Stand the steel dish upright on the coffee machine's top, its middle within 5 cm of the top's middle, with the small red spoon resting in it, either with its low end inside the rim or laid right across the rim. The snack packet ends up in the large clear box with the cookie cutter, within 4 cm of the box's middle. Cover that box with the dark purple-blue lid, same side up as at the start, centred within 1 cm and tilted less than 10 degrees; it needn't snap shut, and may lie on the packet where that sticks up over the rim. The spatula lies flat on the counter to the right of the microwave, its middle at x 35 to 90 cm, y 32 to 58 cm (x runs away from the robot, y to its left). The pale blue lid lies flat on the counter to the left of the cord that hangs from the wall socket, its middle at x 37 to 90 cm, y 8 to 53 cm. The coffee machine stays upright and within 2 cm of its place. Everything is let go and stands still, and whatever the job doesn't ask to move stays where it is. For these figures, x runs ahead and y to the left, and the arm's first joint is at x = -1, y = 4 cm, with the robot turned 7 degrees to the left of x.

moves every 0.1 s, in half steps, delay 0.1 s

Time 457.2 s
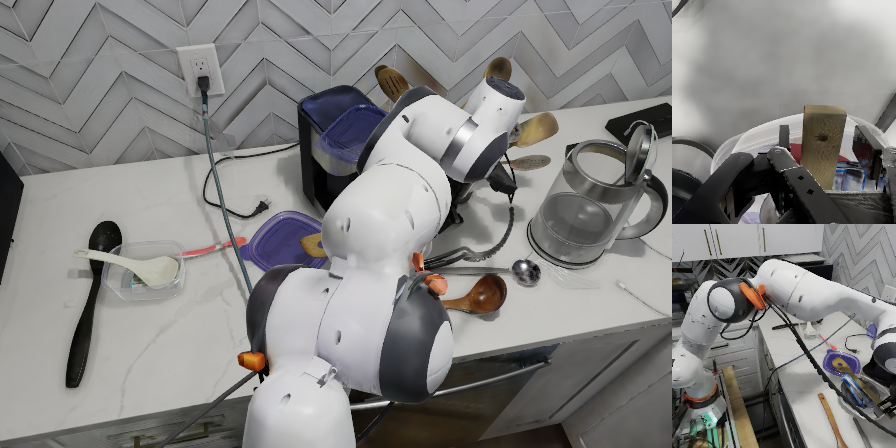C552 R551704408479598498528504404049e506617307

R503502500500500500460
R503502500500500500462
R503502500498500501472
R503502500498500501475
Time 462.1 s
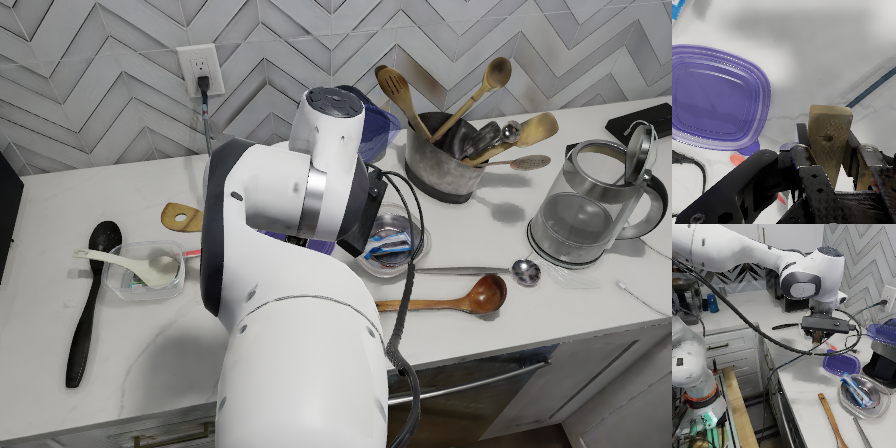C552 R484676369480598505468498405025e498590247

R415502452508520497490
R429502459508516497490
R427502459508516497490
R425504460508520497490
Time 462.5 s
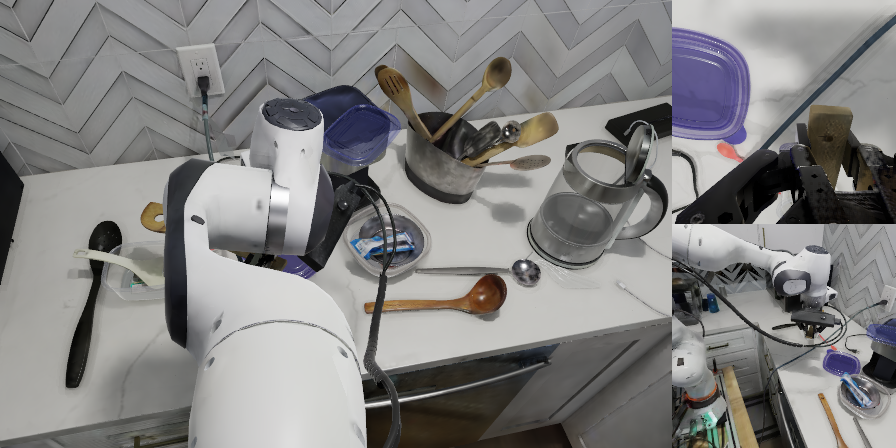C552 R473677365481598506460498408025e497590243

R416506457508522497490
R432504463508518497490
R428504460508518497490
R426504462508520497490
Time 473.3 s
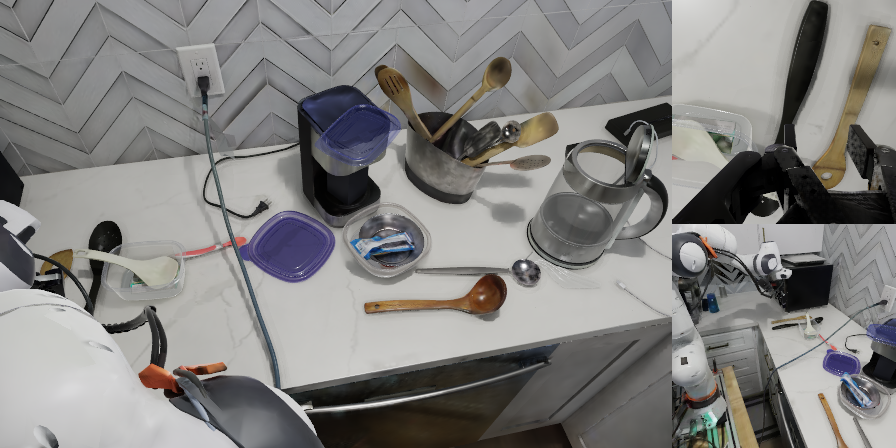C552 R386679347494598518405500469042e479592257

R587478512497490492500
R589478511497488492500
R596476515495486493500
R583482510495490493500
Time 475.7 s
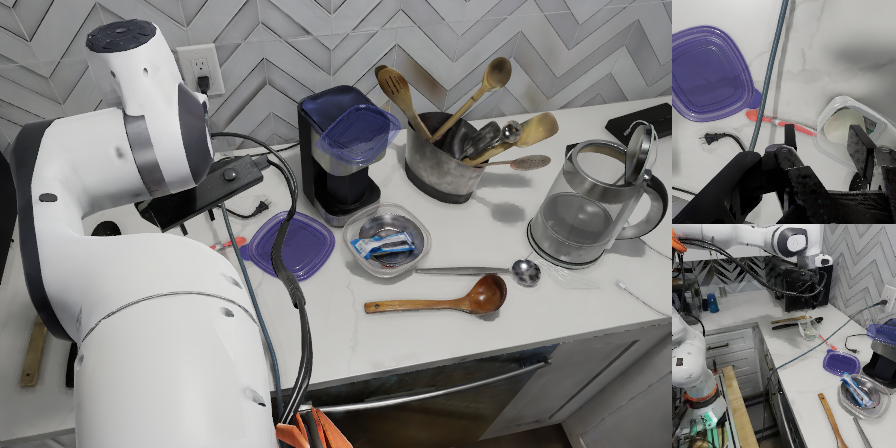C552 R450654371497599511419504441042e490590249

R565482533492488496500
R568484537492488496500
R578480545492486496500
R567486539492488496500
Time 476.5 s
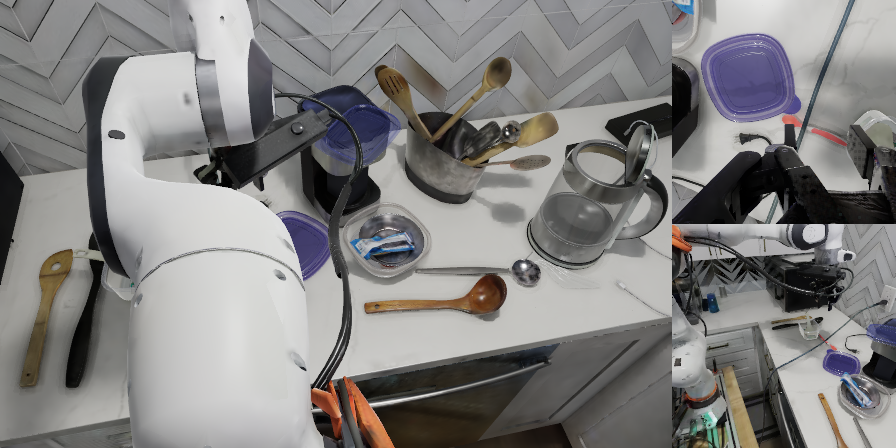C552 R468648380497600508426504433042e491590256

R568490547492488496500
R570492551492486496500
R579490557492486496500
R565492547492488496500
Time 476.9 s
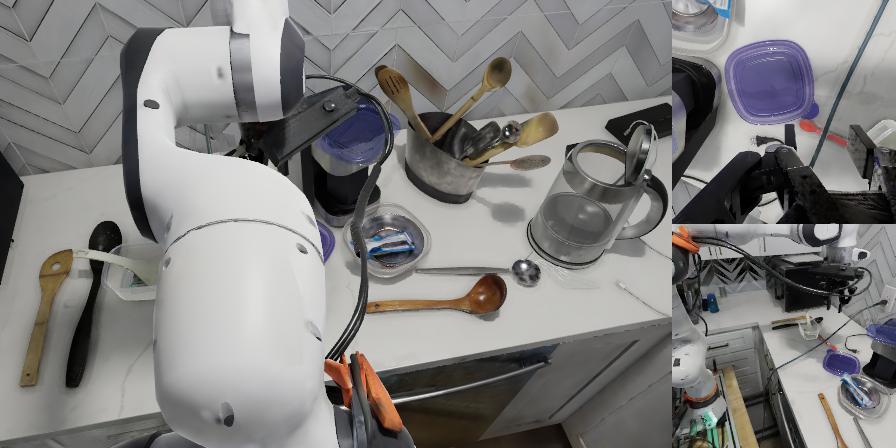C552 R479646387498600506430503428042e492592263

R566494551490488497500
R566496556490488497500
R573494561492486499500
R563498554493488497500
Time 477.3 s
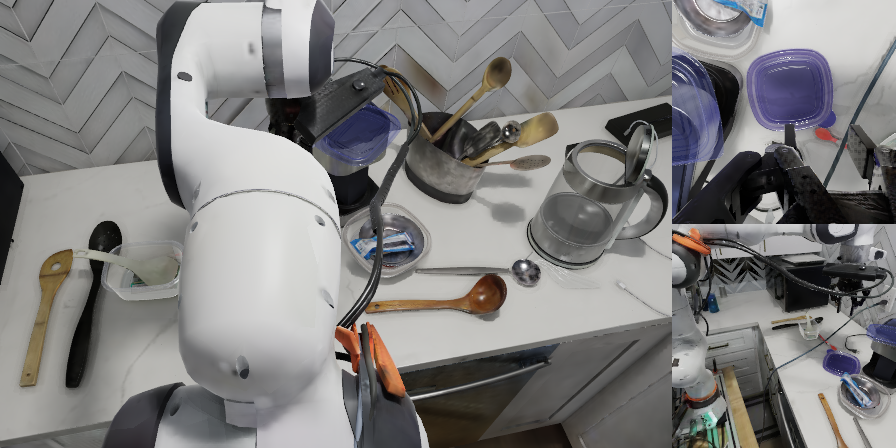C552 R489644393499600504434503425042e492593271

R557498550494490499495
R546500544493492500495
R541498540493492500500
R537500535494492502500
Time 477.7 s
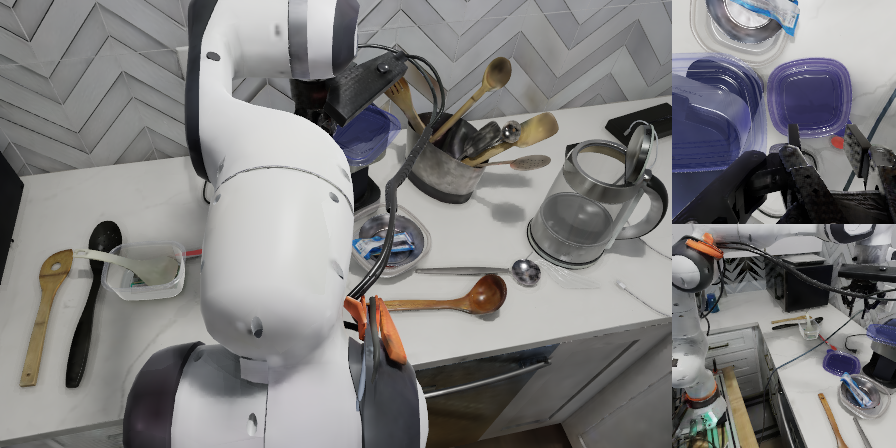C552 R497644399501600503438503422037e493596279

R532500531494494502500
R527502528495494503500
R523500523497496502500
R522500521497496502500
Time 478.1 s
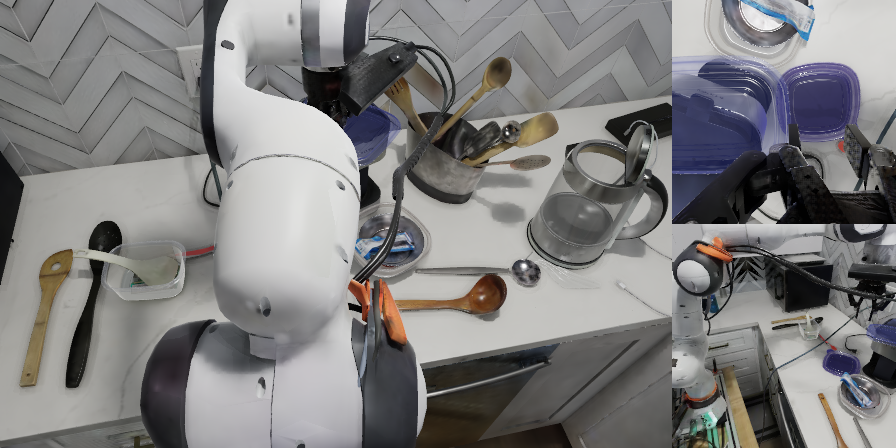C552 R501644403501600502439502420037e494599284

R523500518497496502500
R523502518495496503500
R520502515495496503500
R515504511
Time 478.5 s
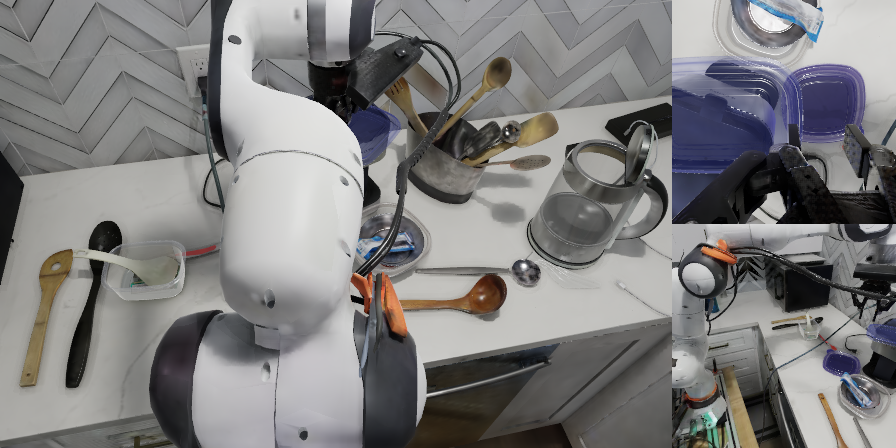C552 R503643405501600502441502419037e494600287

R511504509
R507504507
R508504504
R507504503
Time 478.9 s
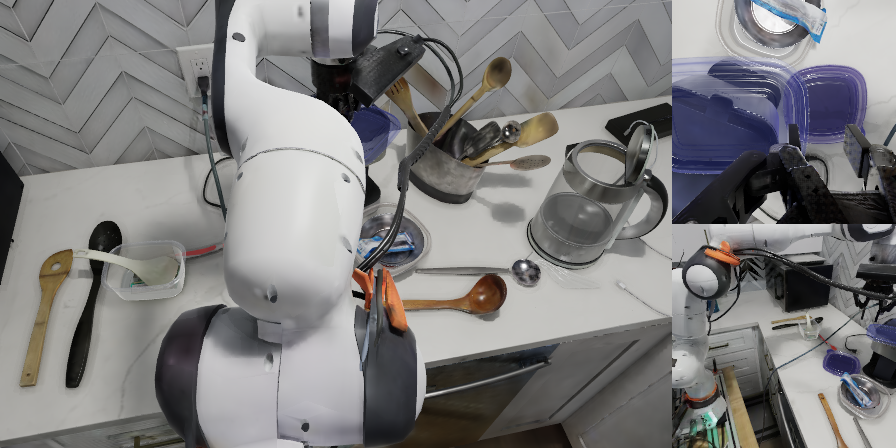C552 R504643406501600501441501419037e495601289

R507504503
R505502504
hold
hold
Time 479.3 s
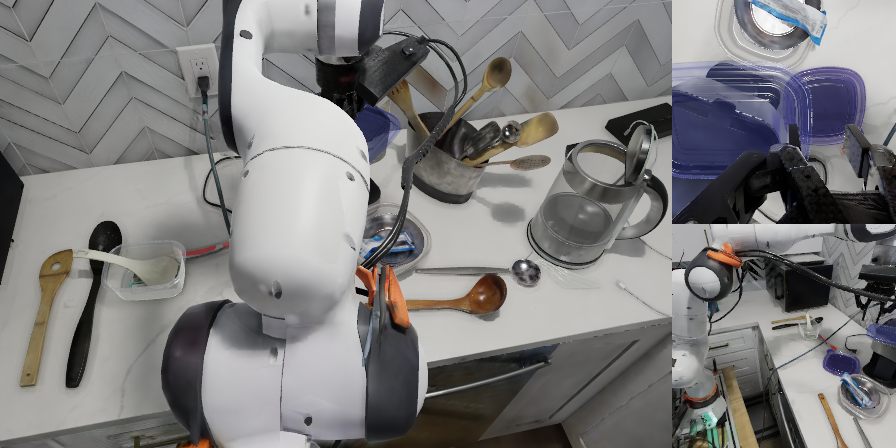C552 R505644406500600500442500419037e495602290

R496500501
hold
hold
hold
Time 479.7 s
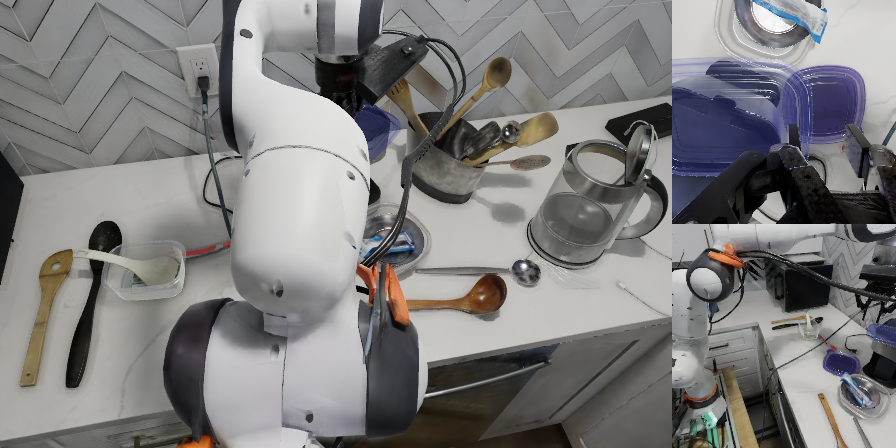C552 R505644407500600500442499419037e495603291

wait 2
R498516504
R495528511
R493538515502504499500
R494534516
R495534513
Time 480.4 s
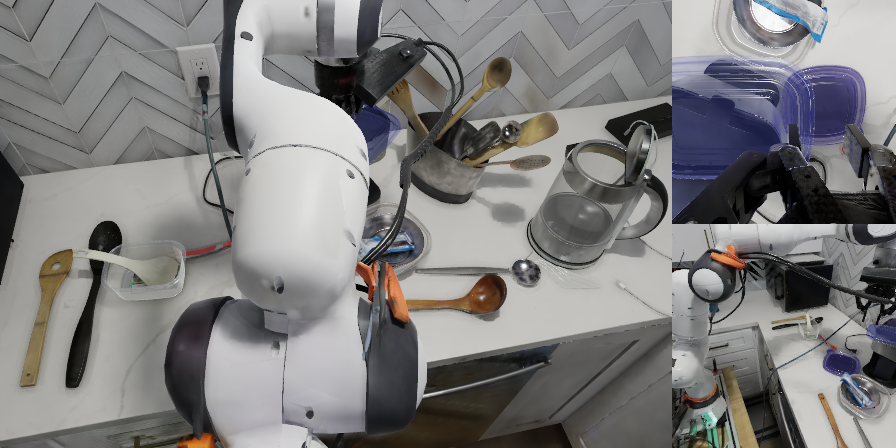C552 R504646407499600499442499419037e495603292

R495532511
R496530508
R496528505
R496528505
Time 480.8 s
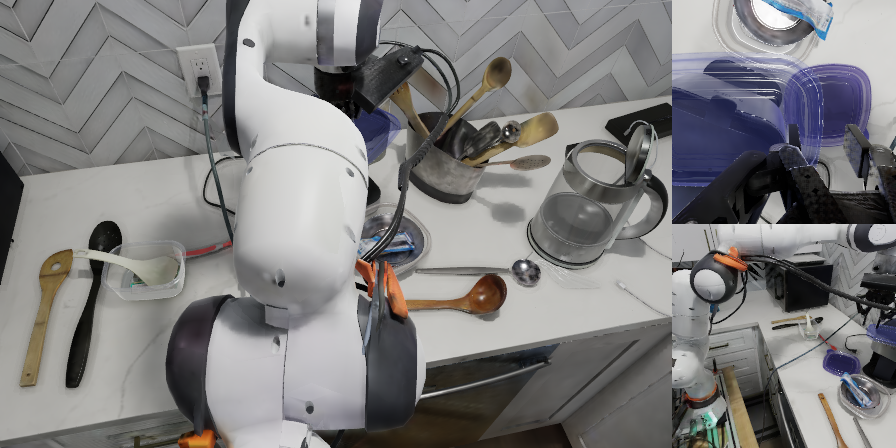C552 R504650409499600499442499419037e495603292

R495528503
R495526503
R496520501
R496514501
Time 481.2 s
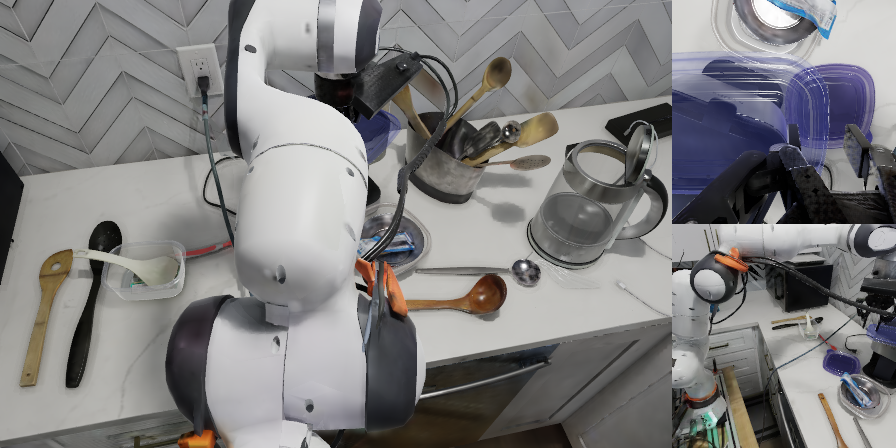C552 R504652409499600499442499419037e495603292

R497510500
R496506498
R496506498
R496506498
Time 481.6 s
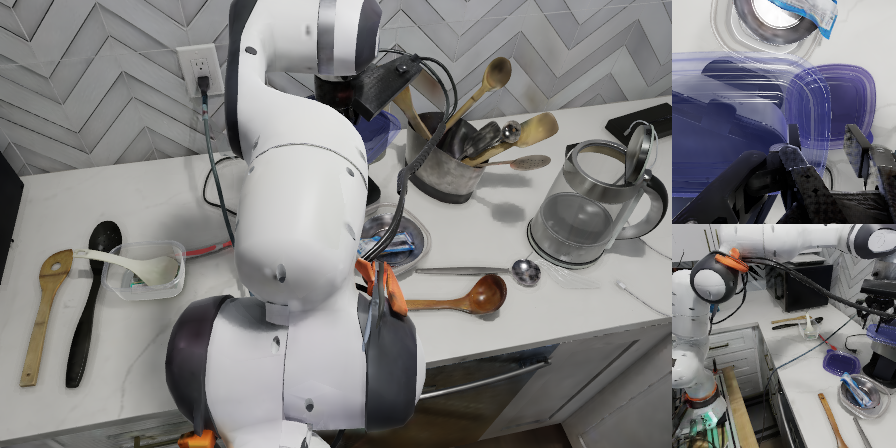C552 R504653410499600499442499419037e495603292

R497506495
R497502492
R500500493
R503500493
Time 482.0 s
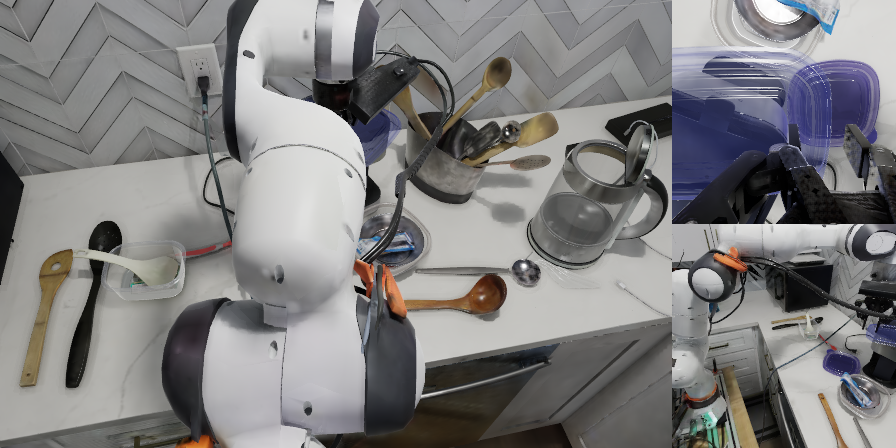C552 R503654410499600500441500420037e495603291

R505500497
R506500501
R507500503
R505500504
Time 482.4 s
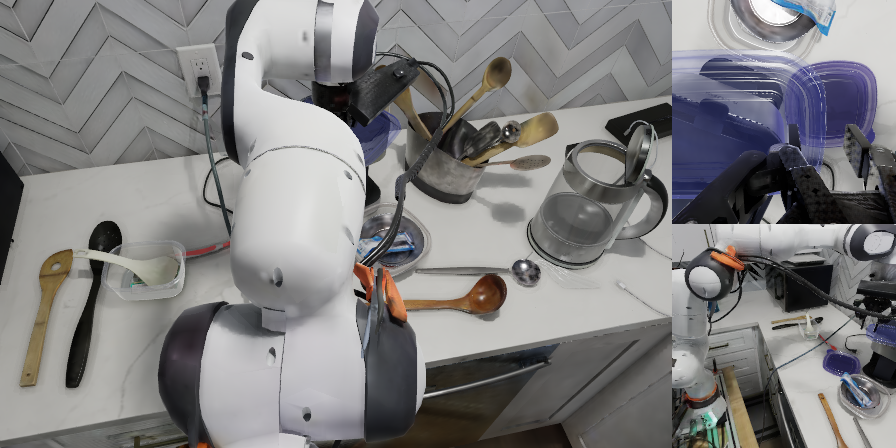C552 R503654409499600500440500420037e495602290

R503500505
R501500504
R501500504
R501500504
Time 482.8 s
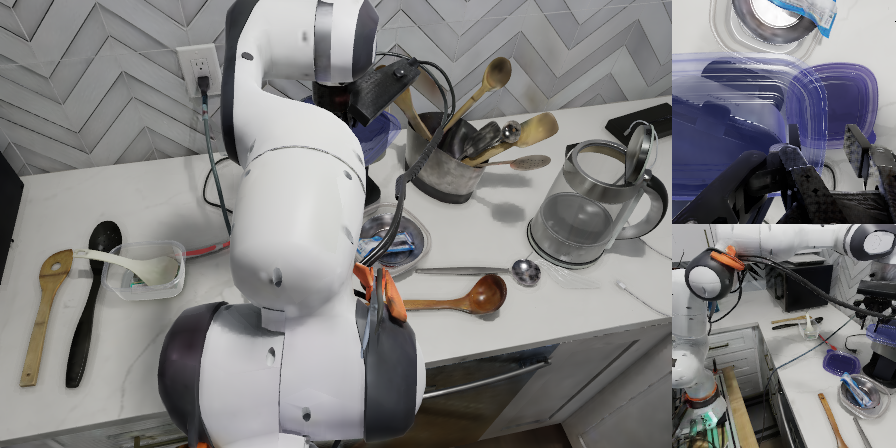C552 R503654409500600500440500420037e495602290

R501500504
R501500504
R501500504
R501500504
R501500504
R501500504
R501500504
R501500504
hold
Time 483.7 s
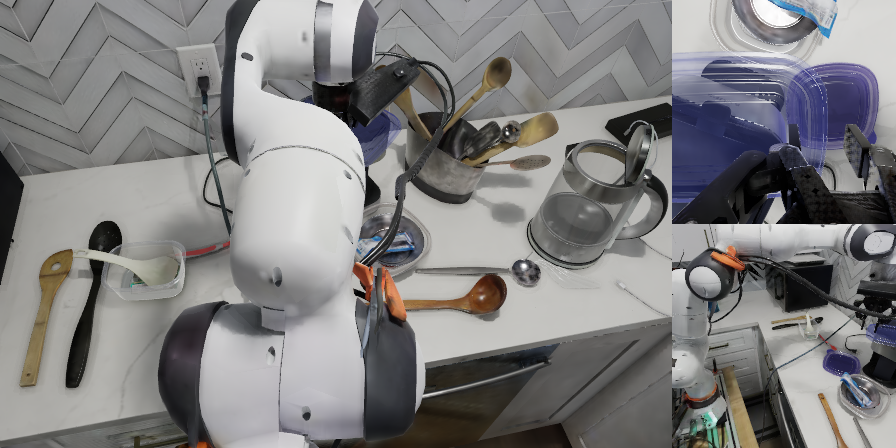C552 R503654409500600500440500420037e495602290

hold
hold
hold
R500500497498500501462
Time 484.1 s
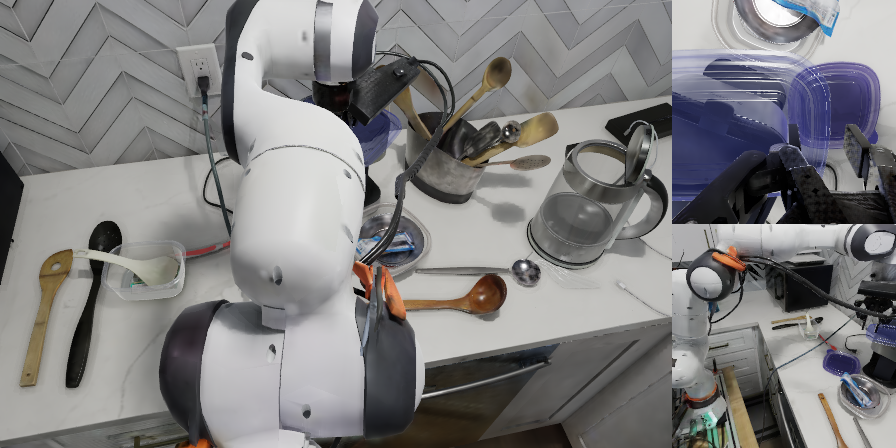C552 R504654410500600501440501420037e495602291

R500500497498500501462
R500500497498500501465
R498500497498500501475
R499500496498500501484
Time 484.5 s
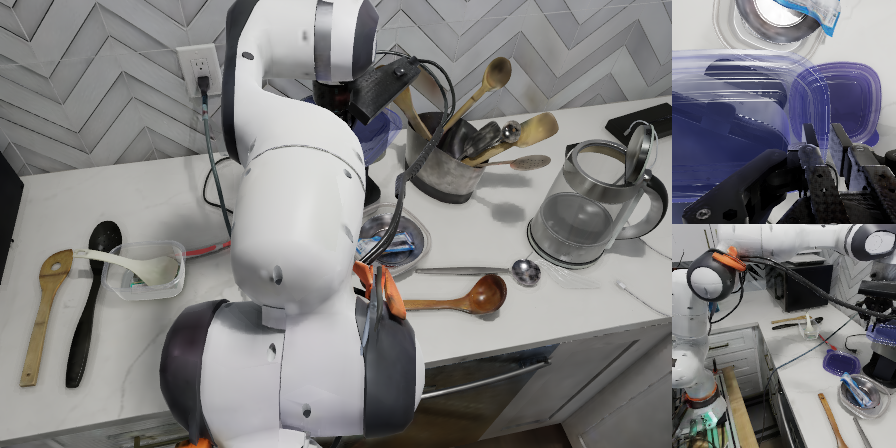C552 R504654410500600501440501420015e495602291

R499500496498500501485
R499500496498500501485
R499500496
R498502497
hold
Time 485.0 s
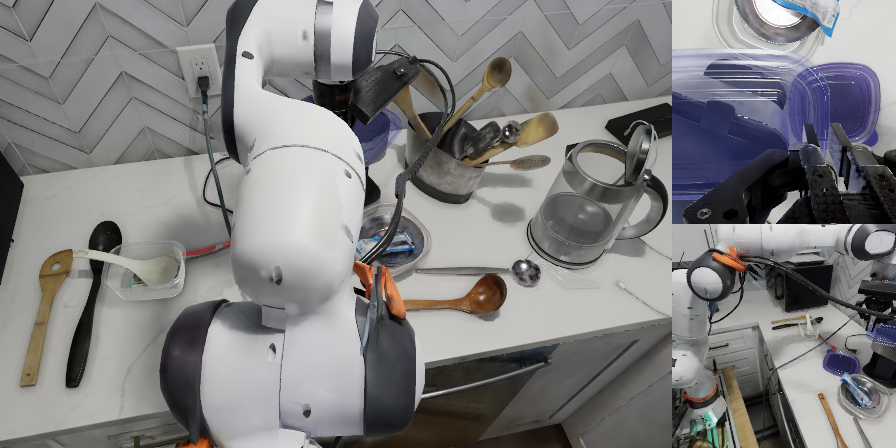C552 R504654410500600500440500420014e495602291

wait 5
R480472482
R464444467
R443446450
R426454437
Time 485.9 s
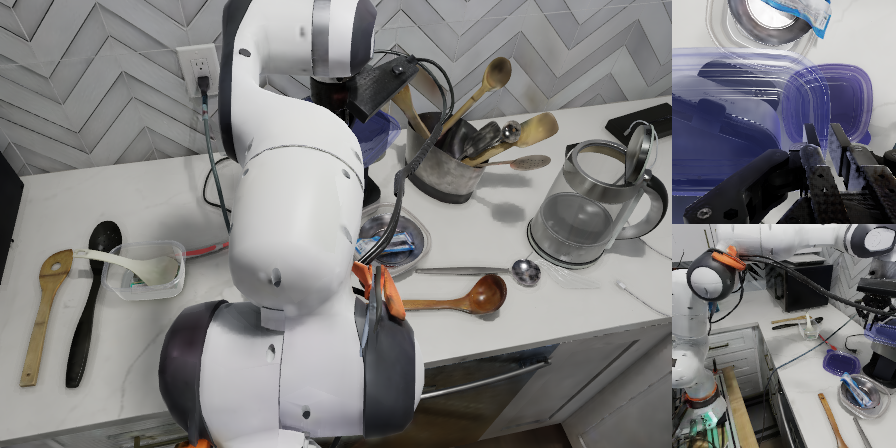C552 R502652407500600499441499419014e494602290

R421470426
R437486432
R441496427
R444502424
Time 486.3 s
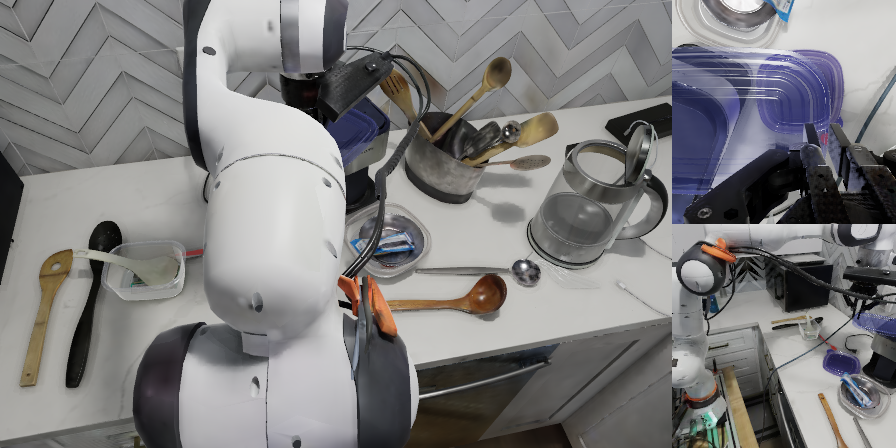C552 R491647400499600498442498419014e492598283

R437506422505502497490
R449504435507502495490
R448508434508502494490
R447512432508502494490
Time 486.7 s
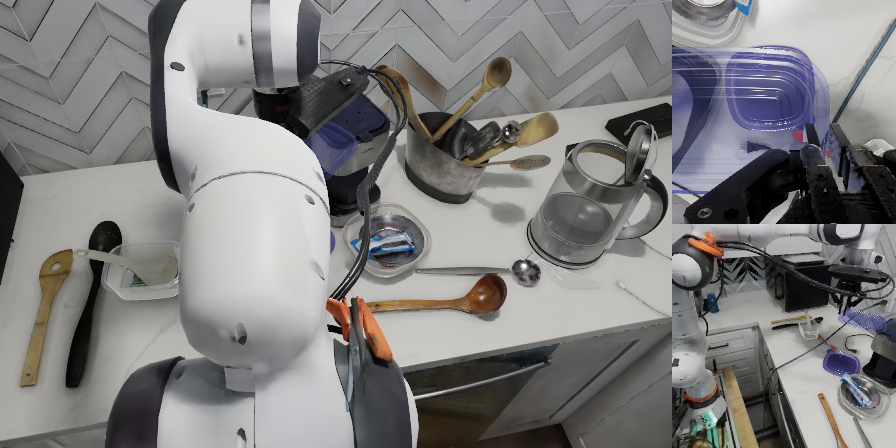C552 R481647391498600496442496419014e491595275

R441516427508502494490
R453514437509502496490
R453520437509504496490
R454526435511504495490
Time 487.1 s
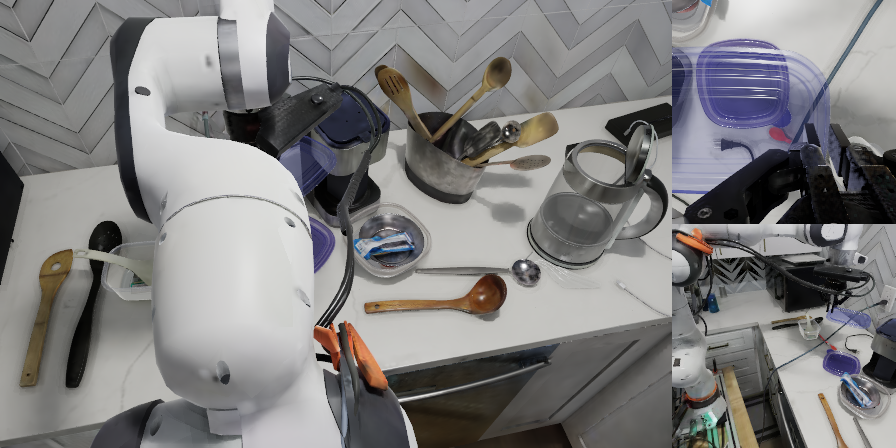C552 R472649383498600496442495419013e490593268

R446532430509504496490
R456526441509502496490
R454532439509502496490
R454536439509502496490
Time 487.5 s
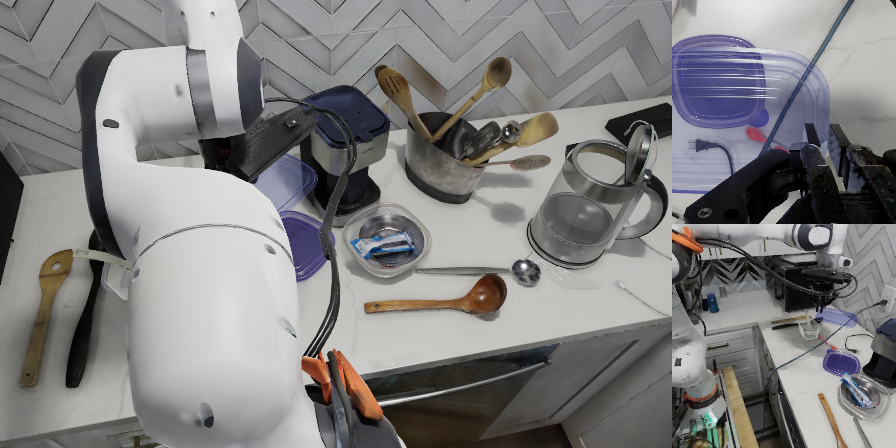C552 R464653375498600495442495419013e490591261

R449544435509502496490
R458538444510504497490
R458540444510504497490
R457544442510504497490
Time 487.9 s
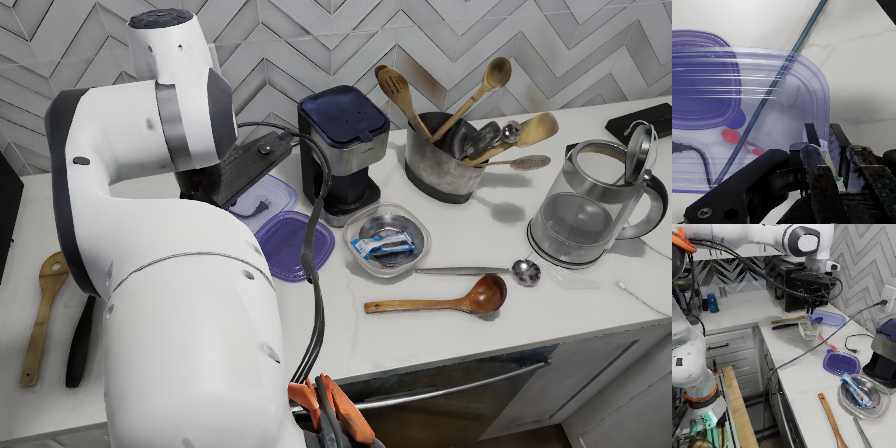C552 R456658368499600495442496419013e490590255

R451550437512502499490
R457544447510502500490
R455546444510502500490
R454546442508504501490
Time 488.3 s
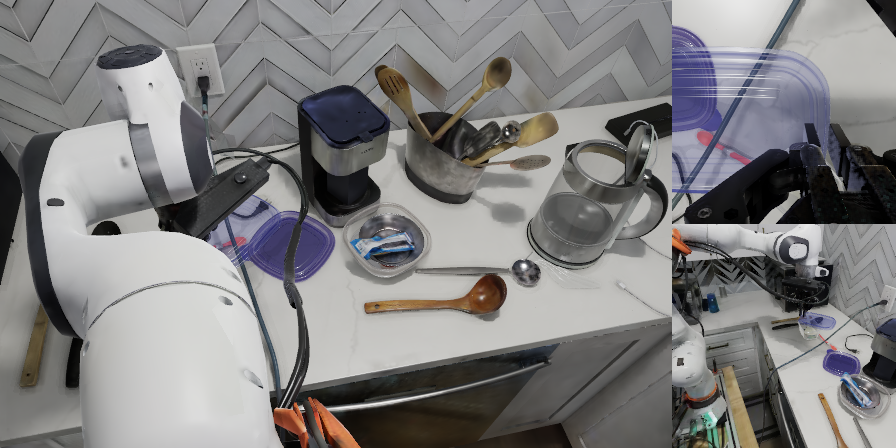C552 R449665361501600496442497418013e490590251

R448552437508504501490
R456542445510504503490
R456544445510504503490
R452546443510504503490
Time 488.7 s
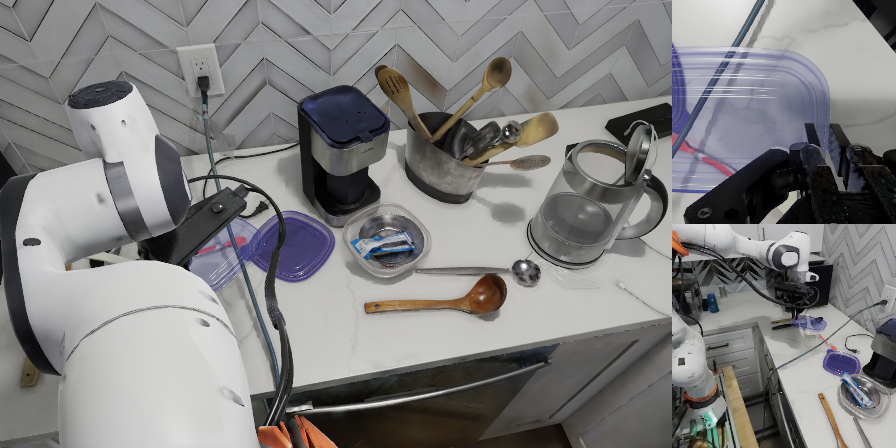C552 R441671354501600496442497418013e490590247

R449550438510504503490
R457542447508504501490
R457548447508504501490
R459552448510504503490
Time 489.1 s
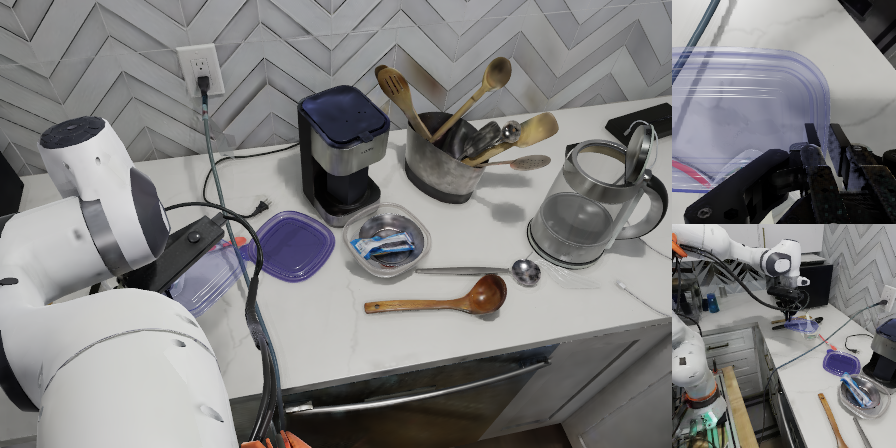C552 R434678346501600496442498418013e489590245

R454560445508504504490
R464550452508504504490
R470558458508504501490
R473568462510504503490
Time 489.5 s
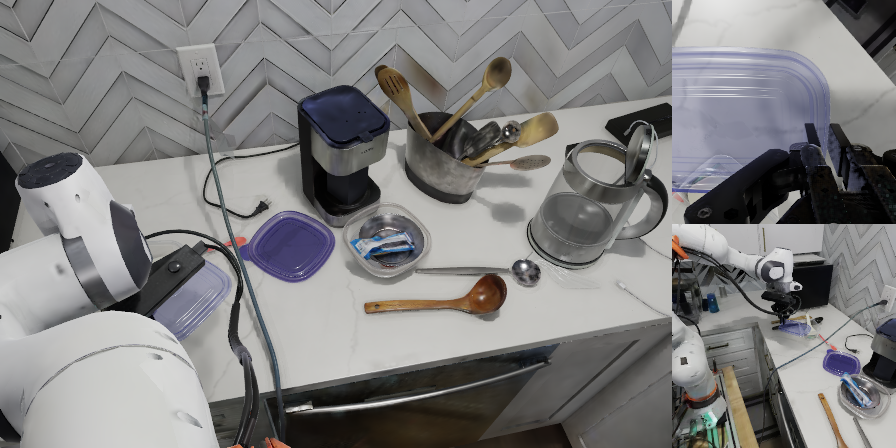C552 R427686340501600496442498418013e489590244

R472578464508504504490
R476590466507504503490
R480594472507504503490
R486588480507504503490
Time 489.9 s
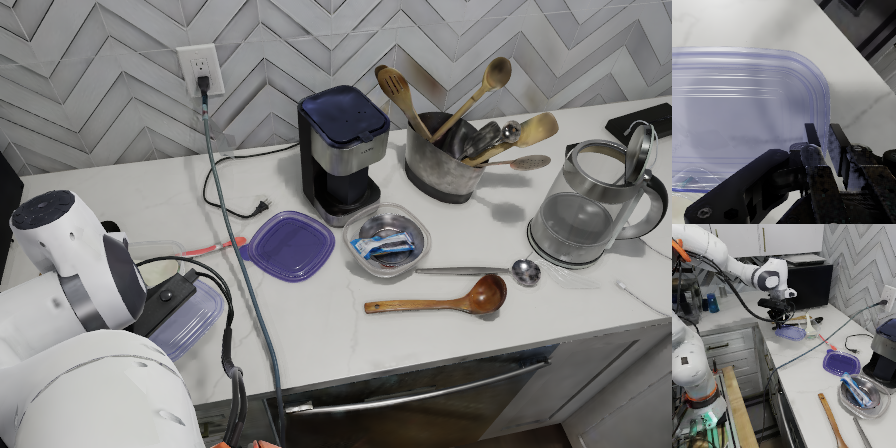C552 R423695336501600497442498418013e488590244

R491564487507502503490
R495554493507502503490
R498546497507502503490
R499542496507502503490
